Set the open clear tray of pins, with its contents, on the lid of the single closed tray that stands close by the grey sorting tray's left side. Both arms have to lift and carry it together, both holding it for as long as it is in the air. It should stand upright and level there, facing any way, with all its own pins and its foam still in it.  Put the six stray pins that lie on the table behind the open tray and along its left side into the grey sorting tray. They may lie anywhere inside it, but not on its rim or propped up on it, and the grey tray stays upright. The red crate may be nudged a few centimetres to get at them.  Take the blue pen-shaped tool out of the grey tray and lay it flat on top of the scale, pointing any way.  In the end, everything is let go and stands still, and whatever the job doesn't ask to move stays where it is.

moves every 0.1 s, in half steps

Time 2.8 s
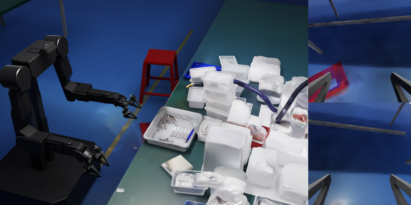C535 R433846589577553465467487407099e320821621 L474848724582556486475513404099e364821761

R501478504501500502460 L498478494501502502460 B500500499
R501460510504498505460 L498450492499502504460
R510416518505494503460 L503404482499504503460
R515388522506494505460 L504374478499504503460
R519366519503494501470 L513350473497506497470
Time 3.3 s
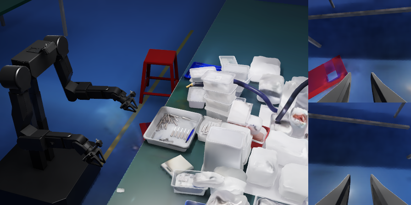C535 R433834593572563470469490405026e323821620 L471837721573566486472511405026e367821761

R521364519502492499487 L514344471497508497486
R514372517503492501500 L509352476499506498500
R514374517503494503500 L508354479499506498500
R514372519503494503500 L505358475497508499500
R515372522503492501500 L505358477500508500500
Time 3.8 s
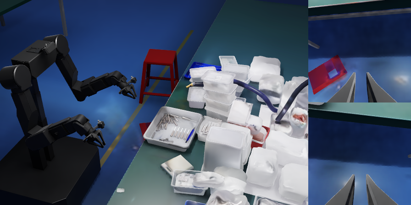C535 R434809598567570477474494404018e336818616 L470811715567572482466508406017e380818757

R513376523501492502500 L504360478500506500500
R512382526504492505500 L504360478499506498500
R515380527504492505500e540232188 L502364493513510496500e713204718
R490390495483492520500e542188219 L500368508523508499500e674190647
R487386504490492522500e556200323 L491366492516510503500e620228561
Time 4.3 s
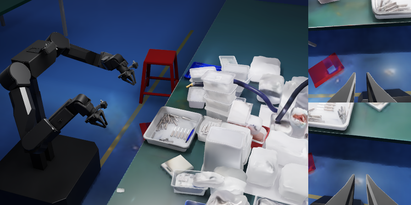C535 R438779606564576490480503402018e351780576 L470779709557579479461503408017e419770785

R490384516493490519500e552244404 L492364480512512498500
R500380508488492508500 L490382476507510502500
R503402518499494511500 L489390478504508507500
R503428518501494510500 L501398491503502501500
R508430500497498503500 L508416500503500497500
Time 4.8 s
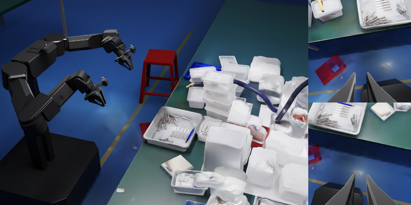C535 R438753611559580493488500401018e360737564 L467753702552582477453505412017e430732784

R503476497500500506500e500450500 L506466505
R505498488 L508484506
R500508487 L506494505
R500506487 L506496505
R500506487 L506494505
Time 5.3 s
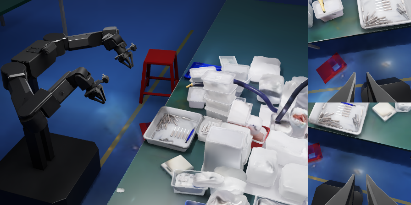C535 R438750613557582494489500401018e361731565 L467750702551583478453505412017e430727784

R500506485 L503494503
R501504489 L503494503
R500502494 L501496504
L501498504
hold
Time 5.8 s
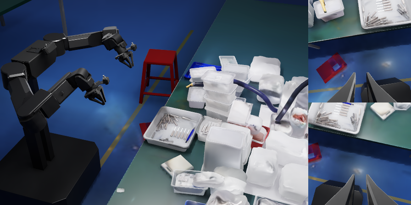C535 R438750611556582493488500401018e360731565 L467749703551583478454505411017e430727784

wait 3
B504503498
B508506497
B511509496
B514512496
B515513496
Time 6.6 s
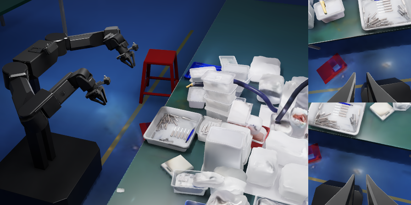C535 R440750611556582493487500401018e362731565 L470749703551583478453505412017e433727784

B516514496
B516514495
B516514495
B516514495
B516514495
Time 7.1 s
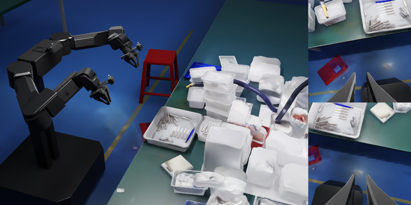C535 R445750612556582492486500401018e366731567 L476749703551583477452505412017e440727785

B516513496
B516513496
B516513496
B515513495
B515514495
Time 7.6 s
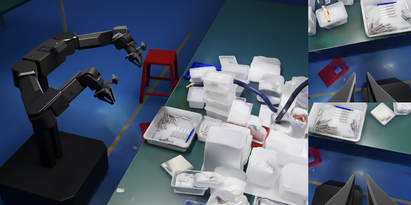C535 R450750612556582491485500401018e370731568 L482749704550583477451505413017e446727786

B515514495
B516514495
B516514495
B516514496
B516513496
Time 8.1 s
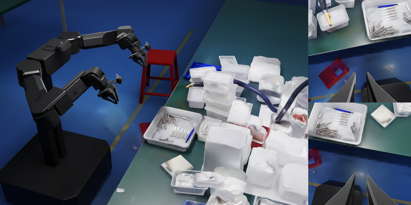C535 R454750613556582491484500401018e374731570 L487749704550583476450505413017e452727786

B516513495
B516513495
B515513495
B515514495
B515514496
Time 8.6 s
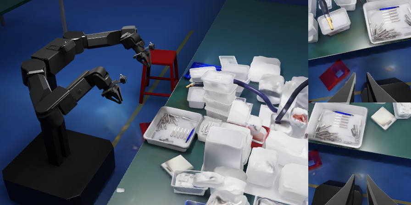C535 R459750614556582490482500402018e378731572 L493749704550583476449505414017e460727787

B516514496
B516514496
B516514495
B516514495
B516513495
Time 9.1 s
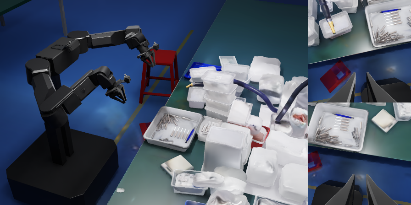C535 R464750614556582489481500402018e383731573 L499749704550583475448505415017e467727788

B516513495
B516513496
B515514496
B515514495
B515514495
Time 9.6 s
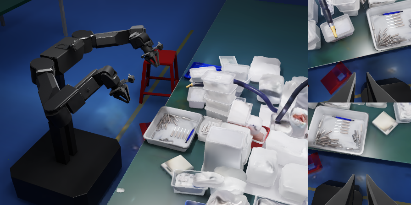C535 R468750615556582489480500402018e387731575 L505749704549583474447505415018e473727788

B516514495
B516513495
B516513496
B516513496
B515514496
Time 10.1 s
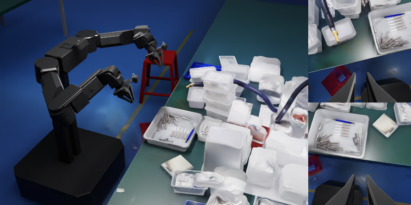C535 R473750615556582488479500402018e391731576 L511749704549583474446505416018e480727788

B515514495
B515514495
B516514495
B516513495
B516513495
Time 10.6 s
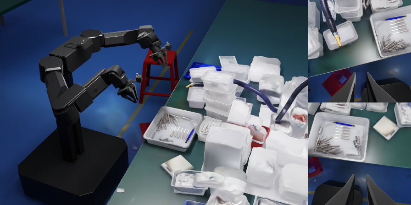C535 R478750616555582487478500403018e395731578 L516749704549583473445505417018e487727789

B516514496
B516514496
B515514496
B515514495
B515514495
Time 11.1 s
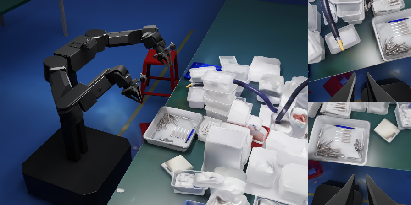C535 R483750616555582487476500403018e400731579 L522749704548583473444505417018e494727789

B516513495
B516513495
B516513495
B516514495
B515514496
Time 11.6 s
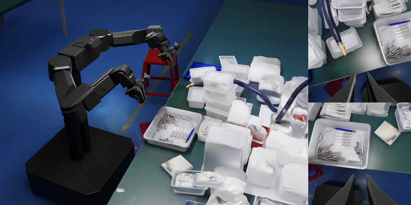C535 R487750616555582486475500403018e404731580 L528749704548583472443505418018e501727789

B515514496
B515514495
B516514495
B516513495
B516513495
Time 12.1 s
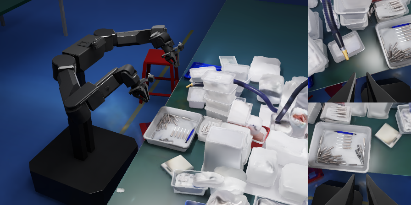C535 R491750617555582485474500403018e408731581 L533749704548583472442505419018e507727789

B516513496
B515514496
B515514496
B515514495
B516514495
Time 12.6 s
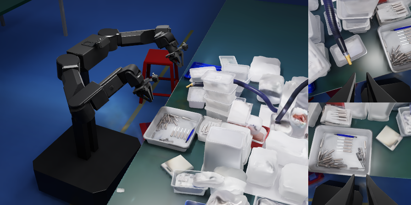C535 R497750617555582485473500404018e413731583 L540749704547583471441505419018e514727789

B516514495
B516514495
B512510497
B508507498
B504504499
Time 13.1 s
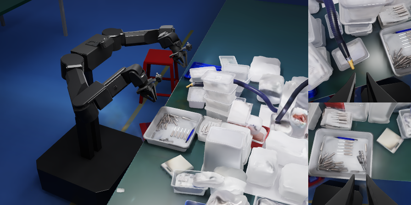C535 R501750617555582484472500404018e417731584 L545749703547583470441505420018e520727789

hold
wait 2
R517510498501502497500 L503512479499496498500
R536520496502502495500 L506524459498492496500
R550536497504502496500 L503540434498494496500
R556548501507502496500e532512511 L504550428499494498500e518490424
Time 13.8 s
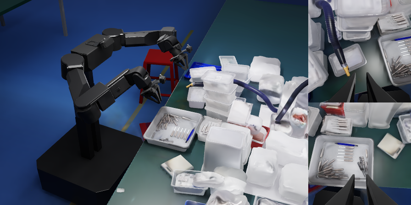C535 R508753616559579485471503404018e420733585 L546752695552580470445504417018e522727781

R557548498507502496500e530506512 L507562434503492501500e513490424
R534526492 L510532466504494496500
R538522496504502498500 L507520456500494496500
R551534499504502496500 L513530449497490495500e505496435
R558548500507502496500 L506548428501492497500e506502414
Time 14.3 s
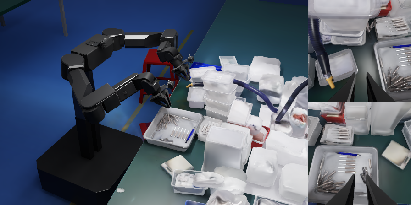C535 R520759614563576484470505405018e426735587 L548761683557578473451505413018e525726767

R535542503506502499500 L504530453504496498500
R536534496508504498500 L510528457501494497500
R552532496506502495500 L516540452500488496500
R560546499509504496500 L507558434501490497500
R538540504506502499500 L495550451
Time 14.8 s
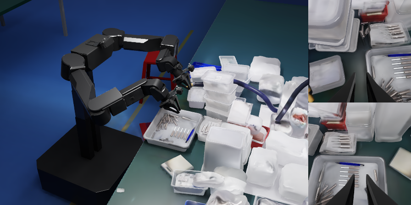C535 R532766613566574485468510406018e433741591 L549767669561575475456506411018e525730750

R535538498506504499500 L508546462502492499500
R548536494506504495500 L523544457500488496500
R557548498509504496500 L513560437504490498500
R555556499508504498500 L513566437502492499500
R555554493507504496500 L532560448501492497500
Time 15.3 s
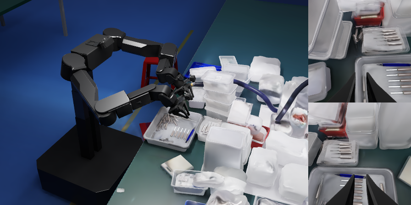C535 R545772611570569486468513406018e439747596 L553776656567571478461508408018e522737736

R546548493508504498500 L538556468503490501500
R542554495507504501500 L546550475501490502500
R548556494 L553544471500494500500
R535548498505502502500 L540544487500492504500
R533552495506504504500 L542546495501492506500
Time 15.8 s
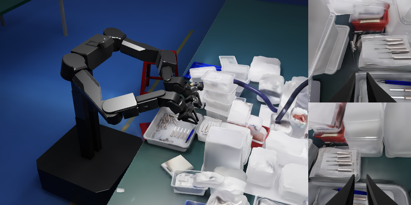C535 R556780609572568486467516407018e447750602 L564784650569569480464509407018e519744729

R538554492 L550544488
R528548497504504503500 L538540495500494504500
R521544501504502503500 L530542498503494505500e488528481
R517544498 L530540494
R517546498504504504500 L529542495500496504500
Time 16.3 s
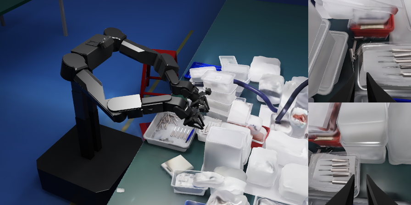C535 R563787607572568486467516407018e452751607 L575788647570569480465509407018e517748725

R513540503504502504500 L520536499500496504500
R510536506 L512538501501496506500
R504532504 L505538497
R503532505 L500538496
R503530510 L496534497
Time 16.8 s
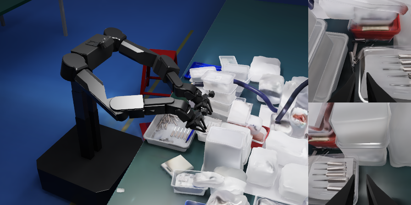C535 R565790606572568485466516407018e454751609 L579792647570569481466509407018e516749723

R501532511 L497532499
R502534513 L496532497
R504536512 L496536497
R502534513 L494534496
R499528512 L493528499
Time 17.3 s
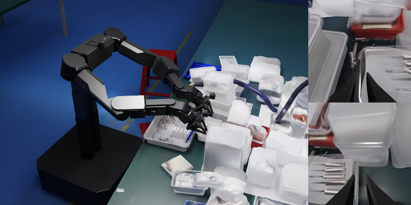C535 R567792606572568485466516407018e456752611 L580795647570569482466509406018e515750721

R498524510 L492522497
R496522511 L492520497
R497520513 L492520497
R498520514 L492516497
R500514513 L495510498
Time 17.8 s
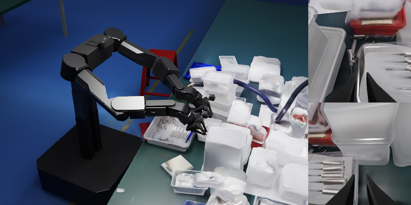C535 R566795607571569486466516407018e456753611 L579797647568571482466509406018e515751721

R501506506
Re498510501
hold
hold
hold
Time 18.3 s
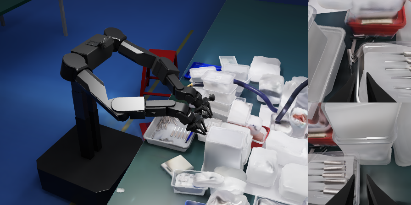C535 R566795607571569487466517408018e456754612 L579797646568571482466509406018e515752721

hold
hold
hold
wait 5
R496504504 L502504504500502500500
R493508508500502500500 L504510507502504499500
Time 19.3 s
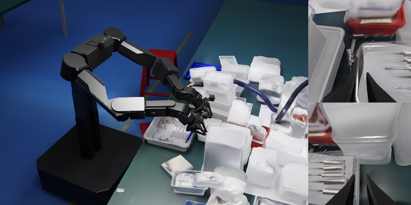C535 R566796607570570486465517408018e456755612 L579798646568571481465509407018e515752721

R497514508 L506516508
R504510507 L510516506
R506502504 L512514510
R507504505 L511518513
R507510496 L510524511
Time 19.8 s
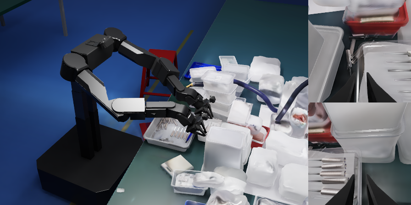C535 R567799609571569487466518408018e456756613 L580800647568570481464509407018e514753721

R505512493 L507522505
R504510496 L504512498
R506508499 L505508497
R504504500500502500481 L504504498500500500482
R502500499500502500481 L501502502500500500482
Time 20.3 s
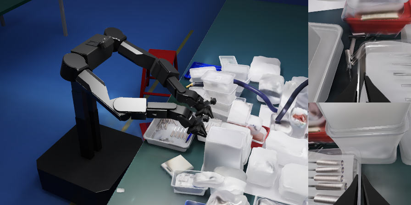C535 R568801608570570486465517408007e458757615 L581803646569570481465509407009e513754719

R502496499499500498493 L502504504501500502492
R501496502499498498495 L502502504500500500492
R501496502499498498495 L502502504500500500492
R501496502499498498495 L502504504
L502504504
L500504504
L502502504
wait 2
R497482499500502500495 L498486501
R495466498500504500495 L497470499500504500492
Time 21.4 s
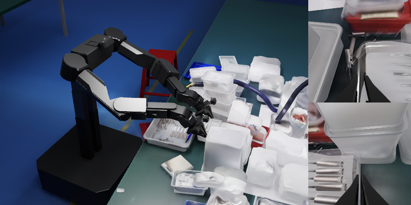C535 R567801608570570485463517409005e457756614 L581803646567571481464508407009e514753720

R495444503 L501448502
R497426504498502496495 L505426502500504496492
R504406504497500495495 L509408500499504494492
R510392502496498493495 L513396498497502490492
R511386499496498491495 L514392497497502490492
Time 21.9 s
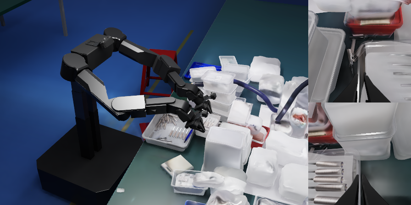C535 R564792609567573485460517410005e456754611 L579793647564574480462508408009e516749723

R508390498496498491495 L510398497497502490492
R480414510496498491495 L482418509497500490492
R452434520496498493495 L455440518498500492492
R461456515496498493495e464514469 L462462510498506492492
R457470517497498495495e464522473 L459474512500506491492e511506530
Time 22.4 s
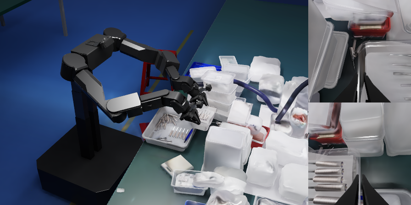C535 R557782611568571483461516410005e450752605 L571782649566573480462508408009e519745728

R445476525 L449478523499500494492
R453476517499496494495 L453486513
R451474518499496494495 L453482513499504494492
R442470522499498494495 L444478522499502494492
R453470522499498494495 L454480516499504494492
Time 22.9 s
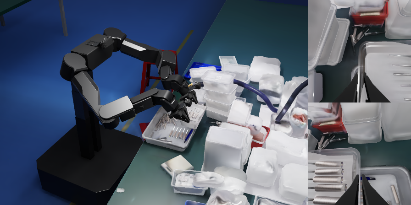C535 R545782615568572484461517410005e442757600 L559783653565573480463507407008e520747733

R454472525497498495495 L457480522499506494492
R447470533497498495495 L450480534499502494492
R457474530497496495495 L460482527501504493492
R471472541496496493495 L476480537501504493492
R479470560496498493495 L483478560499502494492
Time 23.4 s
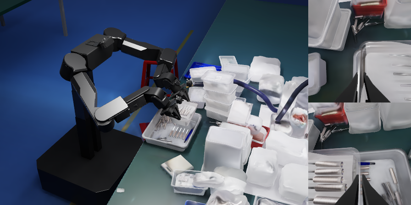C535 R533782621567572483460517410005e437759597 L548783659565573479462507408008e522745737

R488474555499496494495e515506512 L491480554499502494492
R507476559499496494495e530506523 L510482560502502495492
R518478567501500493495 L520482566502500495492
R520476562499498494495 L523482563499498494492
R522474561499496494495 L524482562
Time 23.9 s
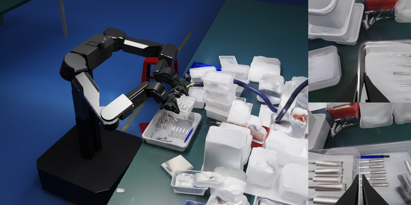C535 R533783636568571484460517410005e444762603 L548783674565573479461509408008e524744752

R525472563 L526482565497500495492
R524472557 L526488561
R527472558 L527488563
R527474563 L528486564
R527472558 L527486563498496496492
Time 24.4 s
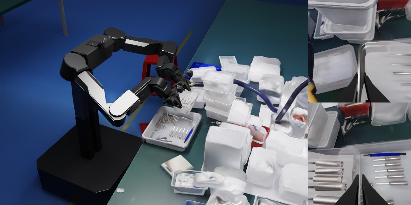C535 R537783650569571484461518410005e453761612 L552783687566572478460509409008e524745766

R525474559 L526488565498496496492
R527474563 L527486567
R525472559e539496547 L525488563498494496492
R527474558e538498553 L528488564498494496492
R530482563 L531490565e480512572
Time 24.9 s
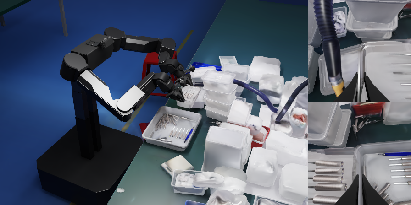C535 R542782662569571483461517409005e461761622 L557782700566572478460509409008e522747780

R524484557 L526494561e481512561
R531486547 L532496551
R539486538 L542492539
R532486533 L535494534
R530488528e517508538 L531496527
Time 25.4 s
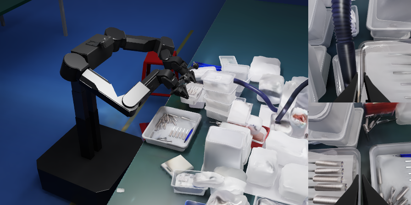C535 R548783671569570484462516409005e467762631 L562783709567571478461509409008e519749790

R531490518e513510536 L535498521
R530490525 L537500524
R524494521 L538508519500494496492
R519498515 L537512511500494496492
R513500513 L536518509501494497492
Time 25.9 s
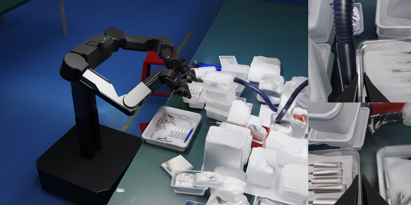C535 R552785675570570485464517408006e467765636 L564784714565573478461507408008e517750795

R500500500500500500494 L500500500500500500492 B500500500
R500500500 L500500500
R503496496 L503498496
R503496496
R503490496 L502492499
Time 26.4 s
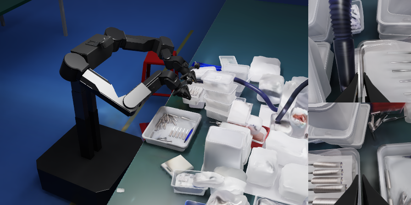C535 R552787675570570485464517408006e467767637 L564786714565573479461507408008e516750795

R503488496 L502492499
R503490496 L501492497
R505484502 L502492504
R505480506 L504492507
R507476510 L506494513
R509470513 L510494515500498496493
R512470510 L514496511
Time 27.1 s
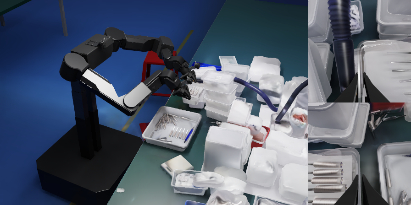C535 R552787676569571485463517409006e467766637 L564786714565573478460507409008e516750795

R512472505 L517500503
R512476501500500496494 L517502498
R513476498501502493494 L519506497501494497493
R513478498502502495494 L518506500501494497493
R510482497 L521506496
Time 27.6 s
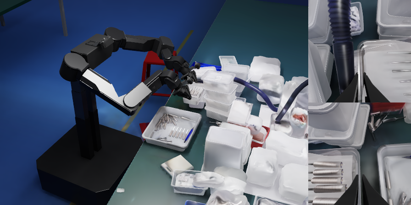C535 R552787675569571484463516408006e467766637 L565786714565572478460507409008e516751795

R510484497 L522508496500496496493
R509486496 L522510496500494496493
R507490496 L521512494500494496493
R505488497 L521512497501494497493
R506488499 L520508499
